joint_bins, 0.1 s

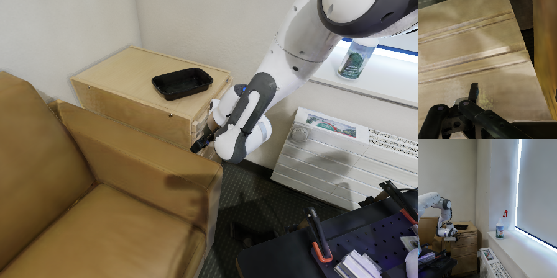R joints 10 73 6 -98 -13 194 -8, 626 227 -141, 35 22 -91, -52 86 1, 89. Camera 59 421 483, 67 -26 -70, -32 -95 5

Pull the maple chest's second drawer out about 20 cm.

127 129 129 131 127 126 128 255
